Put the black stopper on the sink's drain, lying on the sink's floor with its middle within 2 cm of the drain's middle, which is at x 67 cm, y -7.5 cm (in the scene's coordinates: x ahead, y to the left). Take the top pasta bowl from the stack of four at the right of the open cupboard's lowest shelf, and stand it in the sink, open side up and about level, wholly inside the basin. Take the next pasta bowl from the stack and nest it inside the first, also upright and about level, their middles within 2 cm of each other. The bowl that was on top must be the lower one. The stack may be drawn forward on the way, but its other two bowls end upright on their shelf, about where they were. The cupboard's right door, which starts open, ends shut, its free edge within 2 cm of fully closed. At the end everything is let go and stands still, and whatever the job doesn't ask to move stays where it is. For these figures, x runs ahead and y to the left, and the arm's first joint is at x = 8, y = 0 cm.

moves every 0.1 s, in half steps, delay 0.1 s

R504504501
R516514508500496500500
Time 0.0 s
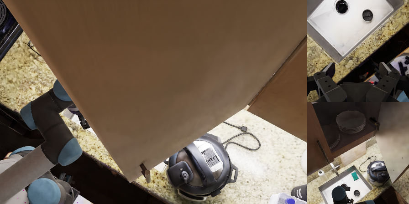C573 R432842341501600501529501404085

R532530517499492497500
R551550524497486497500
R564570529497484497500
R574588531497478497500
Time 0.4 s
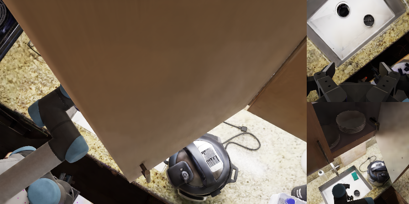C573 R438847344503600501535500406085

R580604533496476494500
R583618530494472493500
R582630527494472493500
R578640521493470495500
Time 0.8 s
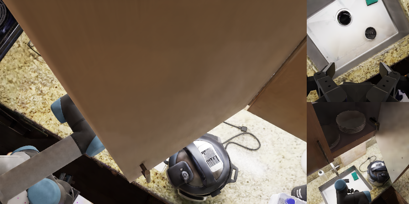C573 R454866351507600499549496413085

R571648516492468493500
R563652509491466495500
R551654500491466495500
R541654492491468495500
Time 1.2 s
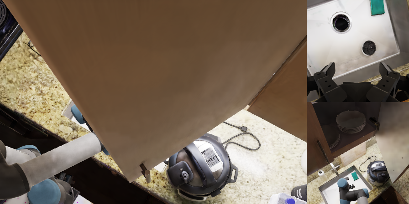C573 R467892354512599497566490425085

R528650483490468494500
R518642477490468494500
R507632471489468496500
R498620467489470496500
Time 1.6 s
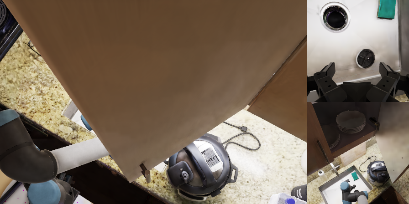C573 R473918352518598495579483441085

R490606464489474496500
R486594465491476496500
R483580466491478496500
R482566468492480499500
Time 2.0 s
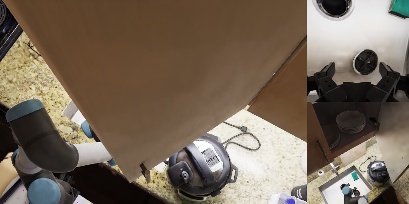C573 R472936347522597493587477457085

R481550471492486499500
R483538476494490500500
R487524484496494500500
R491512490
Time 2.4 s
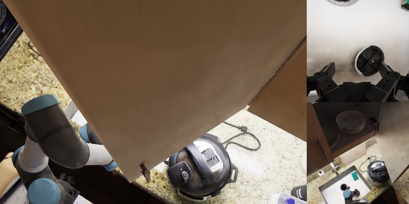C573 R470944343525597491590474466085

R494504493
R493504495
R495504496
R495504496
R497502497
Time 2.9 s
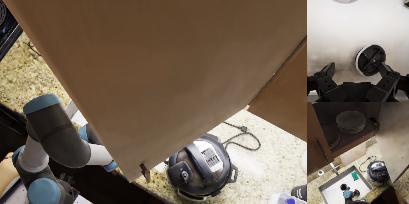C573 R470945342524597491591474467085

R497502497
hold
hold
hold
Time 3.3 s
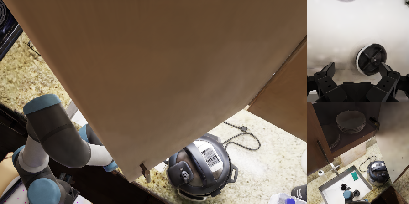C573 R469945342524597491591474467085

hold
R500506500500500500460
R501510498500500500460
R501514498500500500460
R501512498500500500460
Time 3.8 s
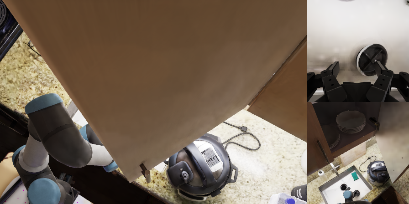C573 R469946342524597491591474467062

R501510498500500500466
R501508498500500500476
R503508499500500500485
R502508501
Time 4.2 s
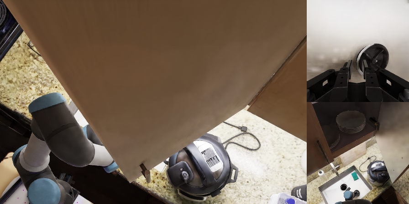C573 R469948341524597491591474467021

R502508501
R502506501
R504506501
R504504501
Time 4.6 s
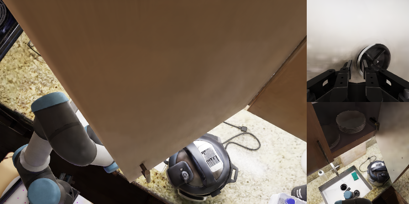C573 R469949341524597491591475467021

R504504501
R504504501
R504504501
R504504501
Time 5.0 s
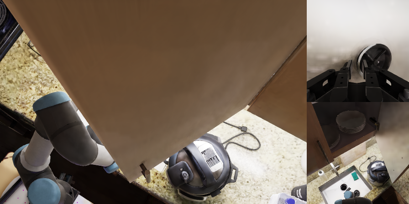C573 R470951341524597491591475467021

R506504502
R506506502
R506506502
R504504501
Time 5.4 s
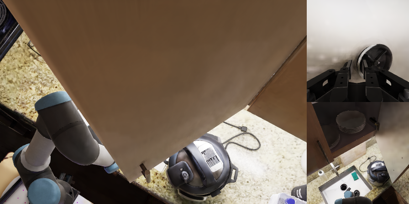C573 R470951341524597490591475467021

R506502502
R506500502
R504500501
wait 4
R502500501501500498479
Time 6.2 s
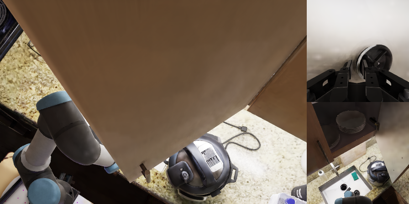C573 R470952341524597491591474467021

R502500501500500500479
R500500500500500500480
R498500499500500500492
R500498500501500498492
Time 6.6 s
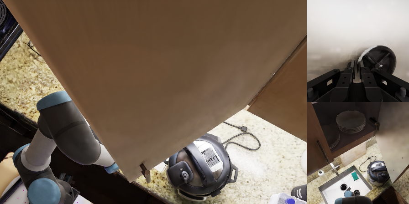C573 R471952341524597491591474467008

R500500500500500500492
R498488499
R500476500
R500468500
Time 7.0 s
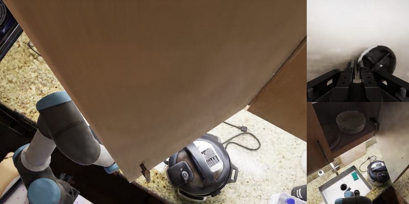C573 R470951341524597491591474467008

R499468502
R500466500
R500468500
R502480501
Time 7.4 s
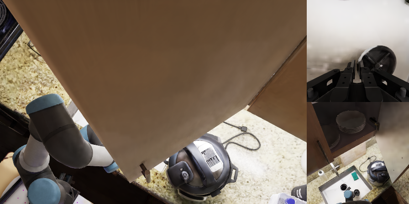C573 R470945341524597491591474467008

R499490502
hold
hold
hold
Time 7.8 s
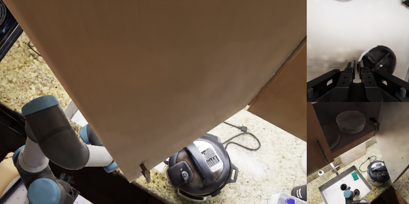C573 R470944341524597491591474467008

hold
R507502520
R518506571500496500492
R527514641500494500492
R521518697500490500492
R502520717500490500492
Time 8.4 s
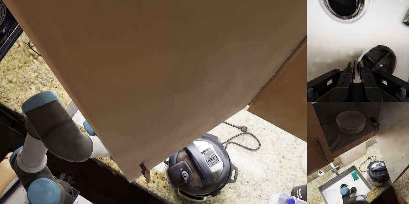C573 R474945357524597492591474469008

R482516697500490500492
R478512635
R487508561
R497504514
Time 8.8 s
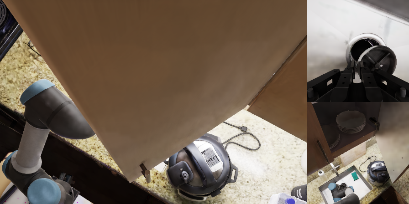C573 R472947388525597493593474473008

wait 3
R502506501
R502508501
R500508500
R500506500
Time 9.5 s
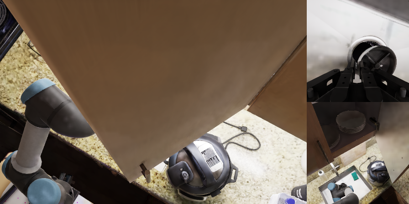C573 R471948390525597493593474473008

R500508500
R500508500
R500506500
R500506500
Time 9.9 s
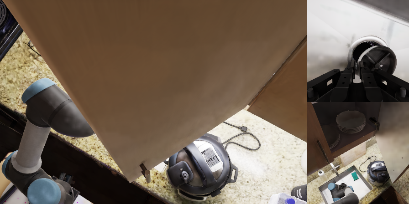C573 R471949390525597493593474473008

R500506500
R500506500
R500506500
R500508500
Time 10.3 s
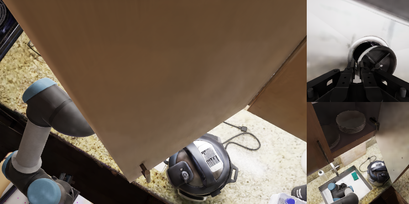C573 R471950390525597493593474473008

R500508500
R500506500
R502504501
hold
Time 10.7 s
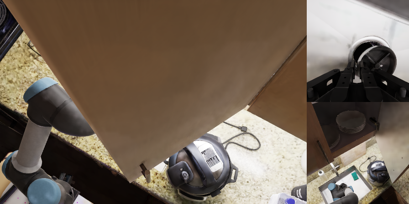C573 R471951390525597493593474473008

hold
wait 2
R500502500500500500514
R500500500500500500512
R500500500500500500512
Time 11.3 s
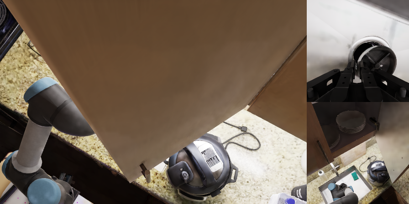C573 R471951390525597493593474473013

hold
R497488501
R495476502
R495476502
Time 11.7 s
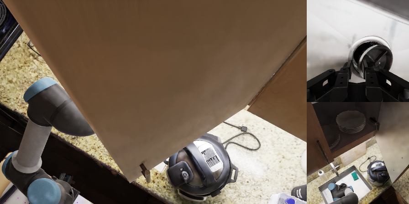C573 R471950390525597493593474473021

R493476502
R491474501
R491476501
R494486500
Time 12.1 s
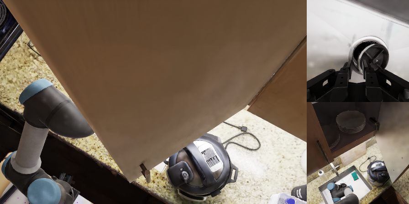C573 R470946390525597493593474473021

R496496499
R496498499
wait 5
R504488489496502499500
R514460458490508494500
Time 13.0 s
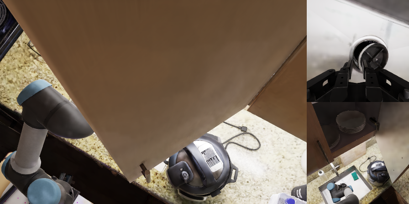C573 R470945390525597493593474473021

R525418413482516487500
R532376367472524478500
R532344328465530474500
R525322302458532469500
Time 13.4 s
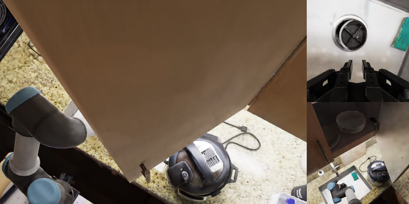C573 R474929373532592477587462468021

R510312285457532466500
R495312284456530464500
R480322295458526465500
R470340317461522468500
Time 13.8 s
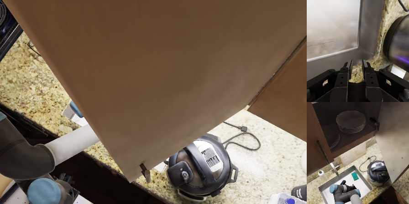C573 R475895334542573446569436467021

R466366348465516474500
R472400384474512479500
R482440431483506487500
R493476469494504493500
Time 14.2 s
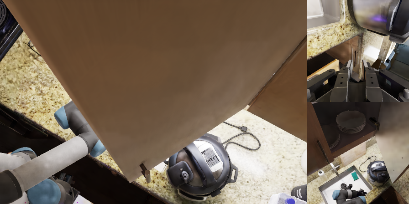C573 R470873309547554430555420476021

R498496493
hold
hold
hold
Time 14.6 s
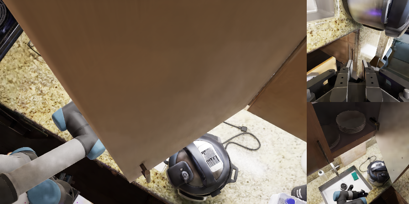C573 R469870306547551428553418477021

R507496505504502500500
R525482518517506494500
R552456537537514486500
R583424558558520477500
R609388574575524471500
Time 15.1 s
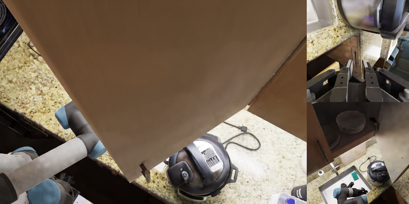C573 R474865310546559433547420462021

R631350583586524465500
R645306586593522459500
R649260581596516451500
R640218571594508446500
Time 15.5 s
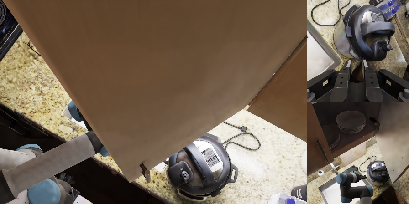C573 R498836325554576464522446419021

R586310539559504465500
R568294528555500463500
R558258522557496458500
R549288519547494460500
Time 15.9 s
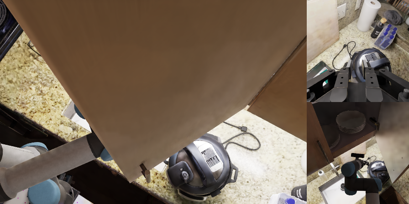C573 R513803332570571490511475404021

R524302509540492464500
R507290503537490460500
R497240501543486454500
R485308501529488464500
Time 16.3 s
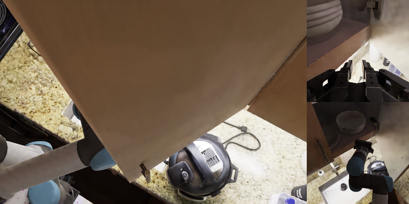C573 R520753335588544516514507401021

R485382499517492479500
R494448500508496490500
R500484500
hold
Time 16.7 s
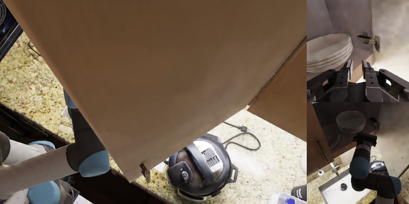C573 R518733335592531524520515403021

hold
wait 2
R508496501500504500500
R531490503503512503500
R558484511506522507500
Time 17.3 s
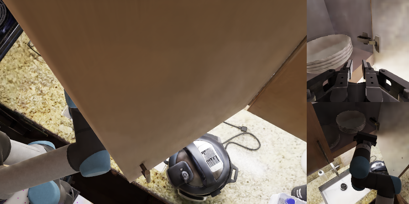C573 R519732335592531523519515403021

R582480521509532510500
R588480534507538509500
R586486544508542507500
R572494551507542503500
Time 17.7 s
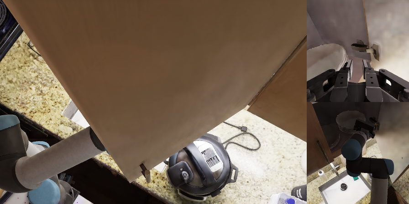C573 R533728339594535505498521402021

R557502552506538500500
R538504547503530499500
R521504534501518498500
R508504518501508498500
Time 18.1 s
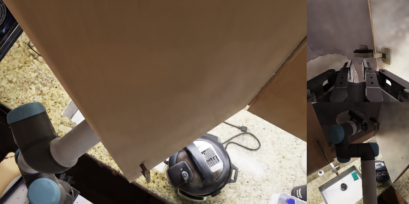C573 R543728347592535485476524406021

R500502506
hold
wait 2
R499504504499500502500
R499510504500500504500
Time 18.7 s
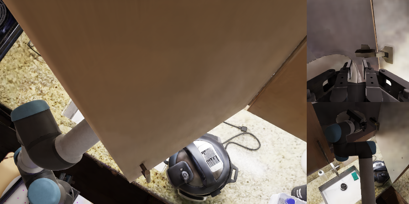C573 R543728349592535484474524406021

R499512504
R499510502502500505500
R499508502
R499508502
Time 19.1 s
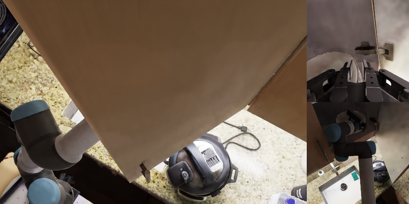C573 R543730349591537484473524407021

R501510503501500503500
R499506502
R499506502
R499506502501500503500
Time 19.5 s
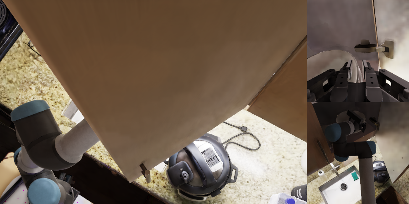C573 R543732350591539484473524407021

R499504502
R499504502
R502506501499500502500
R501506503
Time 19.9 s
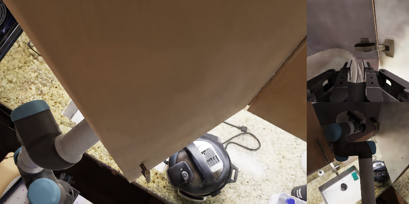C573 R543733350590540484473524407021

R499506502501500503500
R499506502
R501508503501500503500
R502506501
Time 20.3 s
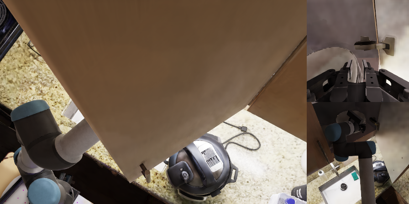C573 R543734350590541484472524407021

R500506500500500504500
R500504500
hold
hold
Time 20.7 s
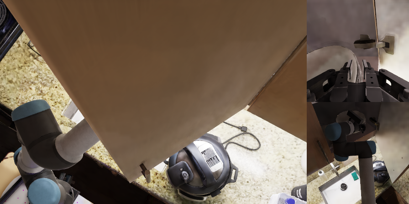C573 R543734350589543484472524407021

hold
hold
R502502501500500500480
R502502501500500500480
R500500500500500500480
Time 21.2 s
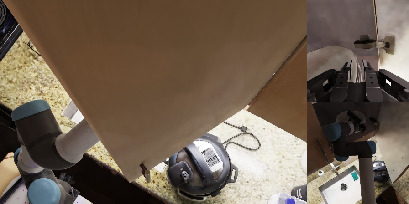C573 R543734350589543484472524407013

R500500500500500500494
R500502500500500500494
R500500500500500500494
R500494500503500499494
R500486500505500498494
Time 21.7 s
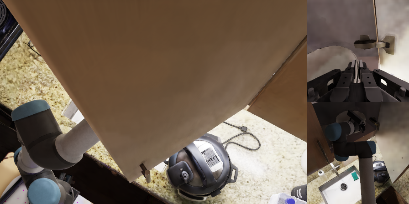C573 R543734350589543484472524407006

R499480497517500494494
R498478495529500492494
R497476492537500488494
R497474492537500488495
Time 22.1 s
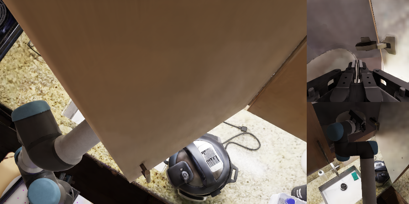C573 R543731350591541489473537411005

R494472489530500490496
R491470484522500493496
R489472483513500494496
R490472481508500497496
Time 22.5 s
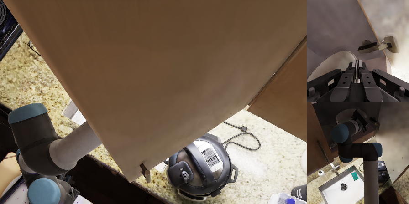C573 R543728348592538496475552418004

R487470478
R487466473
R488472480
R490478488
